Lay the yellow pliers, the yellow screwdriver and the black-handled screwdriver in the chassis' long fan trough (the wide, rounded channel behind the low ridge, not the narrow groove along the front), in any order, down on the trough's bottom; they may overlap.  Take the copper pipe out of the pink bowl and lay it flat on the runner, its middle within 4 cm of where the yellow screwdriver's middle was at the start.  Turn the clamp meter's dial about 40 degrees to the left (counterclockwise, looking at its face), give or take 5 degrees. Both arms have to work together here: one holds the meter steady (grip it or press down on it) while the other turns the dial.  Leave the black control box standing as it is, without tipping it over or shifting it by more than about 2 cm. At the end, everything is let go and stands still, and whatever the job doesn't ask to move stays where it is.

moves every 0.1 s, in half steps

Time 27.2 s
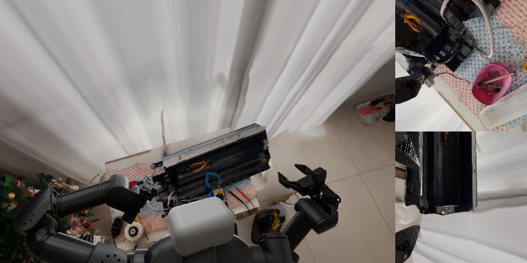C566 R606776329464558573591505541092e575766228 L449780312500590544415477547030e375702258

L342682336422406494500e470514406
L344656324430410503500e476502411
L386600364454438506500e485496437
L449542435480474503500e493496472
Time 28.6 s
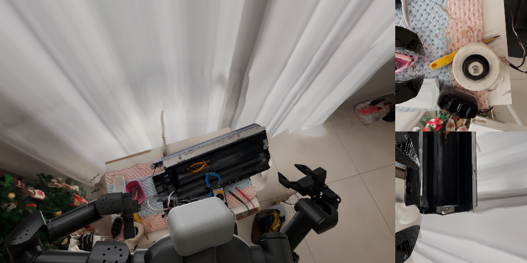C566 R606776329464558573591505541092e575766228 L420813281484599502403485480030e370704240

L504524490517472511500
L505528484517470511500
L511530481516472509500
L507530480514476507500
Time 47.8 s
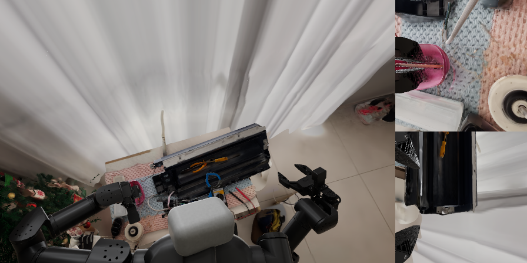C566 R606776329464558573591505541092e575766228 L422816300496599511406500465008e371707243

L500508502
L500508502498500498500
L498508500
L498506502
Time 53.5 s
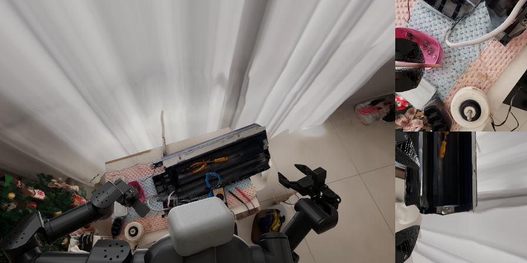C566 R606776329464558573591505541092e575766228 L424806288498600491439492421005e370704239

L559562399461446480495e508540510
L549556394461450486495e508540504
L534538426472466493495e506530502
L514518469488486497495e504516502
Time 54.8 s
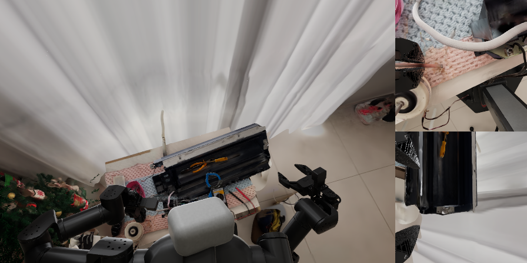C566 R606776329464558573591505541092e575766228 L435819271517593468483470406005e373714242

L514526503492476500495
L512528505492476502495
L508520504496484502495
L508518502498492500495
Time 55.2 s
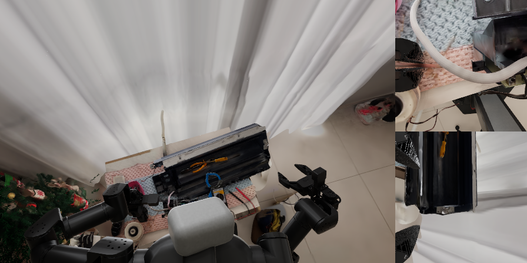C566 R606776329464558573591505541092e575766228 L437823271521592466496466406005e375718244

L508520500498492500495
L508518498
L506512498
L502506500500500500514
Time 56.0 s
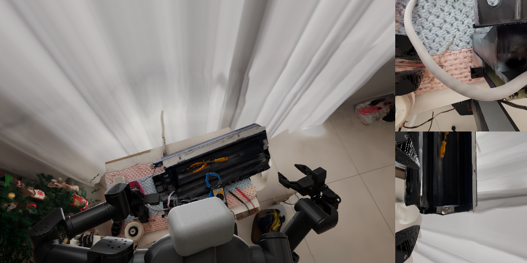C566 R606776329464558573591505541092e575766228 L438827271522592467499466406013e375720244

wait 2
L498490504
L496480508
L485456519506504492500
L473438529511508488500
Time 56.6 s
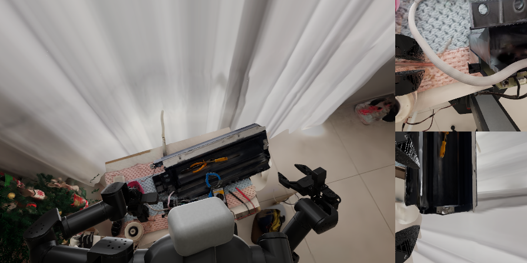C566 R606776329464558573591505541092e575766228 L437821273526591468495468406013e374717243

L468434539510512490500
L478438539508516490500
L490440548508520492492
L491440554506522494492
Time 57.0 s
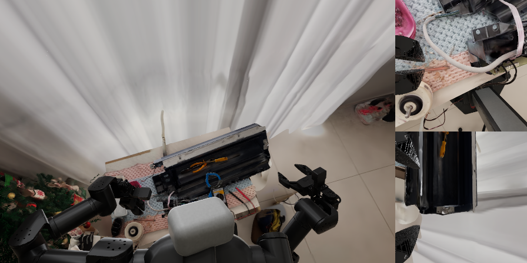C566 R606776329464558573591505541092e575766228 L434808280528591468481473406008e372709242

L509432565504528496489
L519428573502532500495
L520454551504520500500
L509484524504504498500
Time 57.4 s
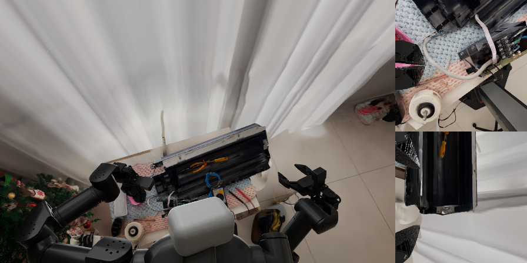C566 R606776329464558573591505541092e575766228 L437798290523591465465474410000e374712247

hold
hold
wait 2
R496498504500498498500e502500502
R483494513502490492500e506500504
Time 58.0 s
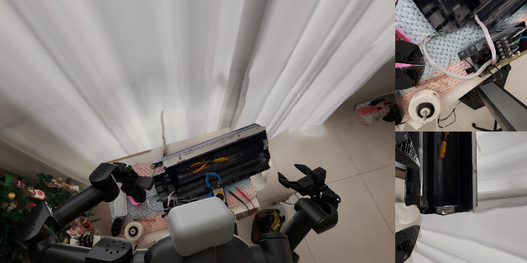C566 R606776329464559572590504542092e575766228 L437798291523591465465474410000e374712247

R465486526505478482500e512498511
R444482539505468474500e517496517
R424478546506458468500e523496521
R406478546508450462500e525494523
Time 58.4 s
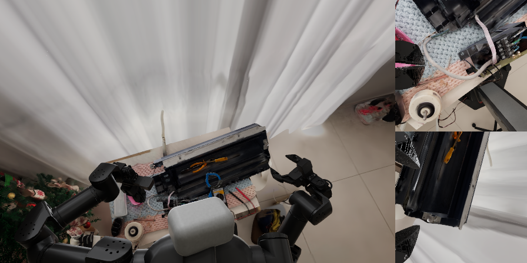C566 R596774336460563566580488559092e578766230 L436798291523591465465474410000e373712247

R390482543510442454500e527492523
R374488534510436450500e529490525
R365496520510430448500e531490528
R360508503513424447500e531488528
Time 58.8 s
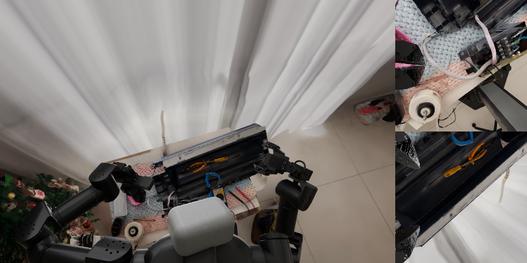C566 R573771343457574553537461584092e584764235 L436798291523591465465474410000e373712247

R361522485513422445500e533486526
R366534465511420442500e533484526
R374546448511418442500e533482526
R391556433509418444500e533482524
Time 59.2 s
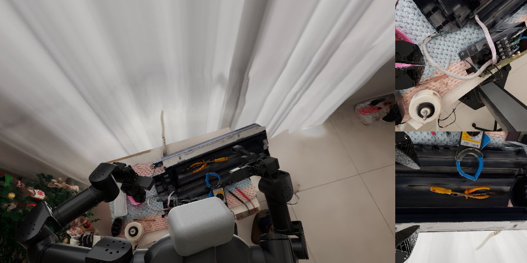C566 R543779335467588535459453578092e592760241 L436798291523591465465474410000e373712247

R410566418507420446500e533480520
R430570411506422450500e531480516
R451574404504424454500e529480511
R471572404504430458500e528482509
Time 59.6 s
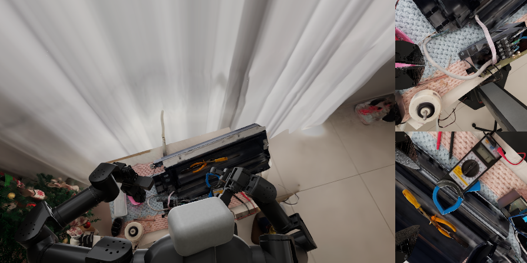C566 R531793317483595526411474538092e598756244 L436798291523591465465474410000e373712247

R486566409502436462500e526482507
R496558414502442466500e524484507
R506548426501452472500e520484507
R509538438499460478500e516488505
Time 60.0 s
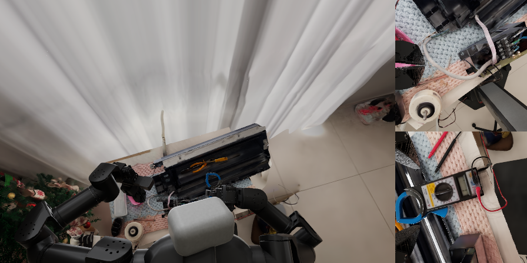C566 R530804302495597523400494504092e602753245 L436798291523591465465474410000e373712247

R510528456499472484500e510492504
R507516476500484490500e506494502
R504506490500494496500e504498502
hold
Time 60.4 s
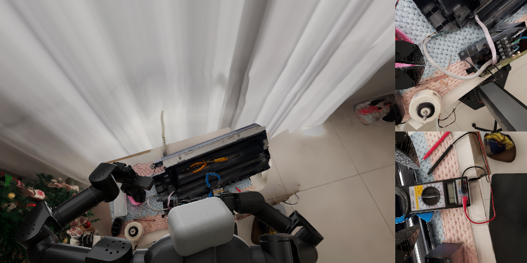C566 R531808296499597522400501491092e604752245 L436798291523591465465474410000e374712248

hold
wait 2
L512506511504504498500e504506506
L542516540518516495500e513520525
L589528572533532488500e528538549
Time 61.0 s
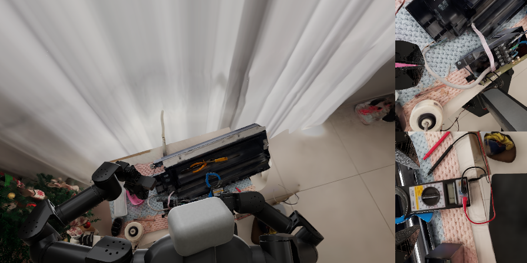C566 R532808296499597523400501491092e604752245 L442800297523593473458484411000e376714251

L638530593545548478500e542548574
L677524601553562475500e560546593
L710512586555574475500e579538610
L728500555557586477500e594522619
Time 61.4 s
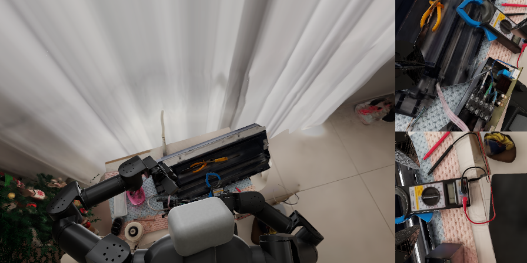C566 R532808296499597523400501491092e604752245 L473803316532595496427521435000e386722267

L724496515555594481500e602502617
L695500477547596486500e607486607
L650508453538590494500e604474591
L603518449532578502500e591466572
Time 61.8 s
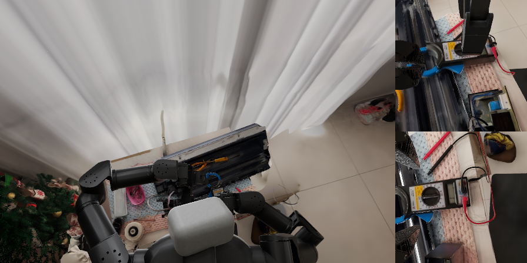C566 R532808296499597523400501491092e604752245 L516803313544590503411543512000e407720289

L560522453522562505500e574470552
L527518471512538507500e547480530
L508510490506514504500e519492511
L502504498
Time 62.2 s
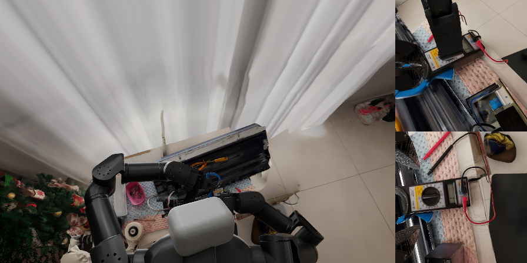C566 R532808296499597523400501491092e604752245 L522805308542591501415539536000e416716295

hold
hold
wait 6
R500506502500496500460 L506506496498508508500
R502514502500494500460 L510512494493516514500
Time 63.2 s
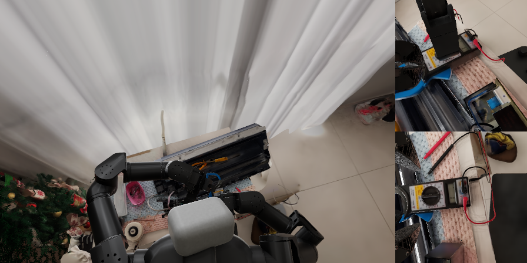C566 R531808297499597523401501490087e604752245 L522806307540592499415537538000e418716296

R502516502498496500460 L510510500495516514500
R502514502498496500460e519480521 L508512504497514512500
R500512502500494500460e521476525 L508512500497512512500
R506512502500494498468 L508512500496512510500
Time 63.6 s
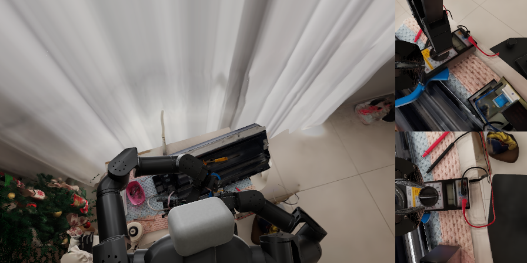C566 R532811297498598522401501486025e607749249 L524809306530595491417531547000e430713300

R502510500500498500482 L504508500498510508500
R502506500500498500493 L504508504500506506500
R500506498e509488512 L504508500498504506500
R500508500e511486517 L504508500498504504500
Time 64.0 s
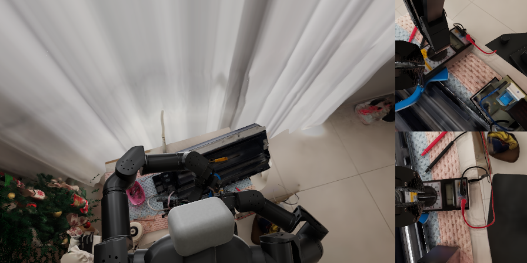C566 R532812297497598522401500485013e608748250 L525810306526596488418528550000e436713301

R502506502 L504508502500504504500e516514499
R502504500500498500500 L504508502e514516497
R502504500 L508506498498502502500
R502506500 L506506498498504504500
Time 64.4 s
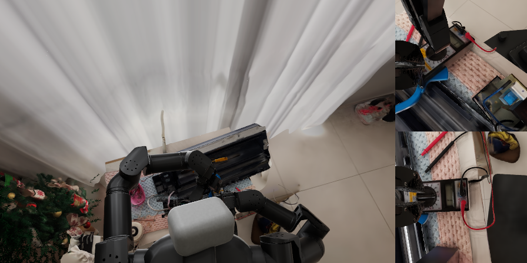C566 R532812297497598522401500484013e609746251 L526812306523596487419527552000e438714301

R500506500500498500500 L506506498
R500508500e507488514 L502506500
R502508502500496500500e507486516 L498506502
R504508502 L498508502e502520494
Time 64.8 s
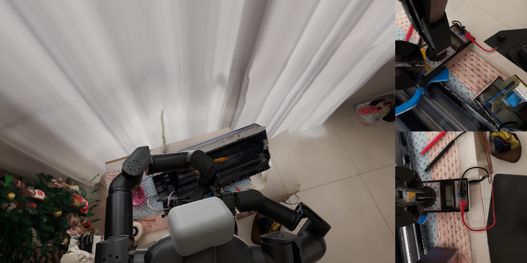C566 R532814298496597522402500482013e610745253 L527813306522597487419526553000e441714301

R502506500 L498506500e500522494
R500506500 L502504500
R500506500498498500500 L498506506
R500506500 L498508506
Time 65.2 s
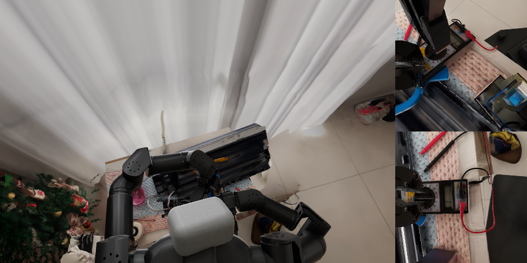C566 R532815298496598522402500482013e610745253 L526814307522597487419526553000e441717301

L498504502
Re504494508
Re504494508
hold
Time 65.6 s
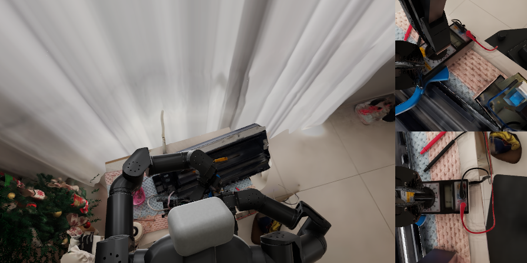C566 R532815298496598521402500481013e610744254 L527814307522597486419526553000e441717301

hold
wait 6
R500502500
R500506500500498500500
R500510500
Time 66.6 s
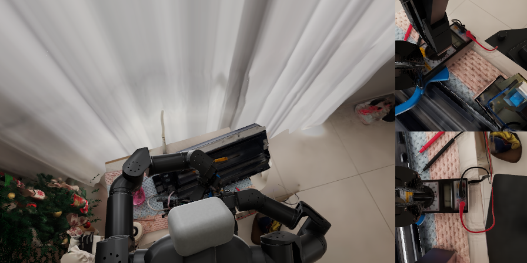C566 R532815298496598521402500481013e610744254 L527814307522596486419526553000e441717301

R502508500
R500508500
R500508502
R500506500500498500487
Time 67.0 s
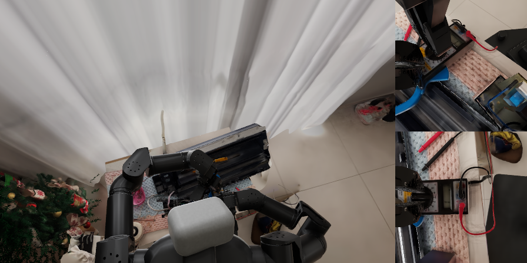C566 R532817298496598521402500480010e610744254 L527814307522596486419526553000e441717301

R498504500500498500487
R500502500500500498492
hold
hold
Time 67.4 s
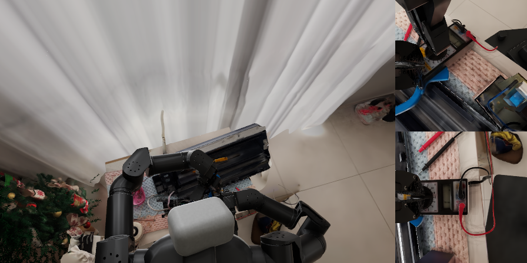C566 R532817298496598521402501480004e610744254 L527814307522596486419526553000e441717301

hold
R500502500500484498497
R500502500500468494497
R500500500500464492497
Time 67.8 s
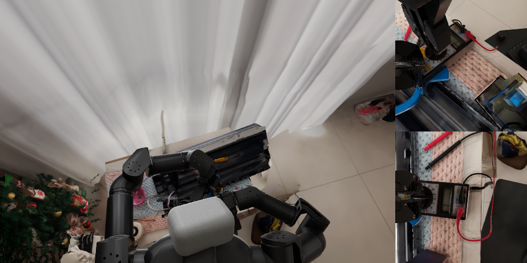C566 R532817298496598521406503465004e609743257 L527814307522596486419526553000e441717301

R500500500502464492497
R500500500502464492497
R500502500502464490497
R500502500500464490497
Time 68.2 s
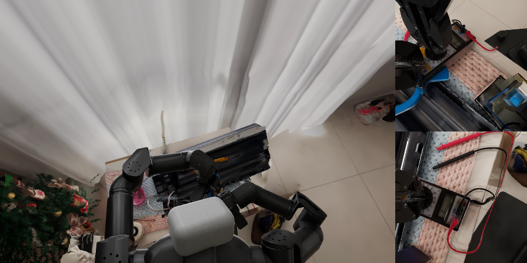C566 R532817298496598522419510442004e607742263 L527814307523596486419526553000e441717301

R498500500500464492497e488490535
R498500502502464492497
R500500502502462492497
R500500502500478496497
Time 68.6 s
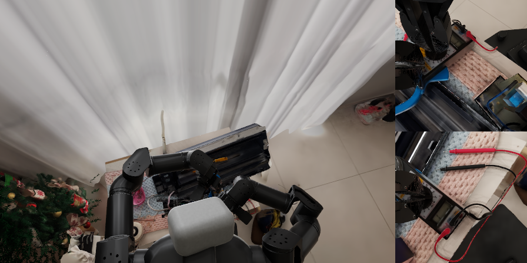C566 R532817298496598521437514424004e605741269 L527814306523596486419526553000e441717301

hold
hold
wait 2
R498500500502500500514
R498500502502500500510
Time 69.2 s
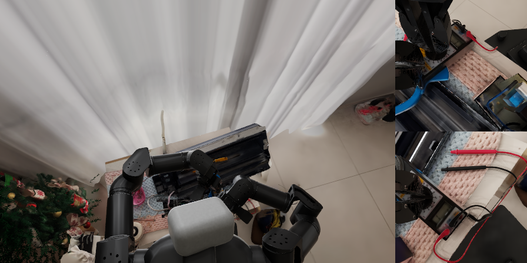C566 R532817298496598521438514423008e604740270 L527814306523596486419526553000e441717301

R500500500500500500507
hold
hold
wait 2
R500486498 L498494500
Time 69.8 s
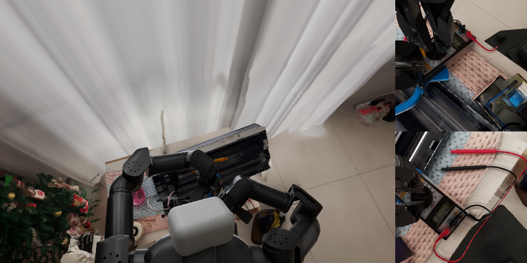C566 R532817298496598521438514423012e605740270 L527814306522597486419526553000e440717301

R500470494 L498486500
R502448492502500500517 L490452508500502500520
R503436488502500500517 L485420513498502498520
R502434490502500500513e517456527 L487412521500500498521
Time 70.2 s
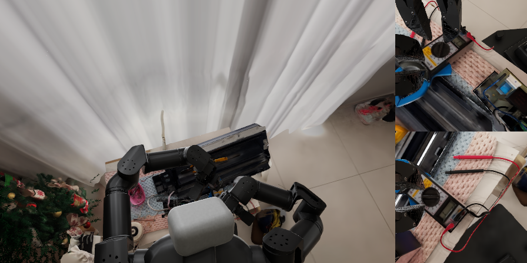C566 R532806295495598521437513423026e607736272 L523805309521597486419525553016e437713302

R502438490500500500505e517452529 L487422517500500498512
R506464498 L496452506500502498506e484486501
R502490502 L502480502e492500500
L508494492
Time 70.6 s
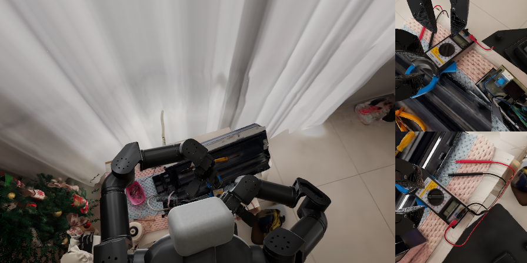C566 R532800294495598521438513423029e609731275 L521798311521597487419525553024e434709302

L506494494
L506494494
L506494494
L504496496
L502498496
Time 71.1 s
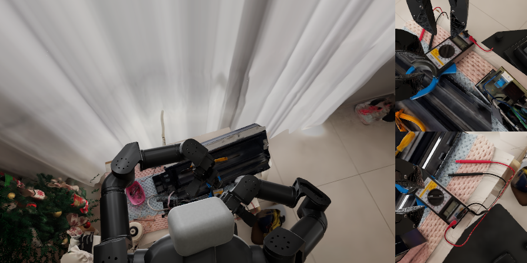C566 R532800294496598521437513423029e609731275 L521797310521597486419525553024e434709302

L502498498
hold
hold
hold
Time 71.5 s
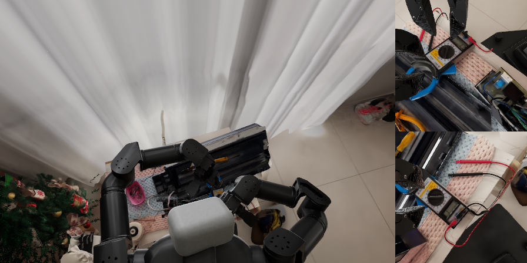C566 R532800294496598521437514423029e609731275 L522797310521597486419526553024e434709302

hold
hold
hold
hold
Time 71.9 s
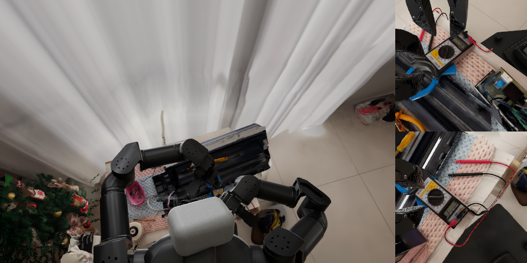C566 R532800294496598521437514423029e609731275 L522797310521597486419526553024e434709302

hold
hold
hold
hold
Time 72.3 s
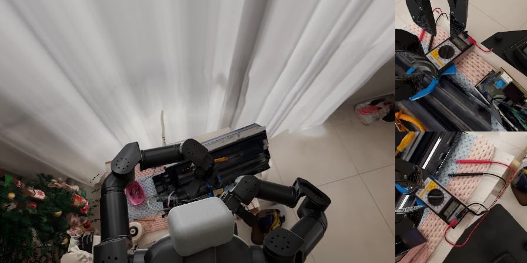C566 R532800294496598521437514423029e609731275 L522797310521597486419526553024e434709302

done
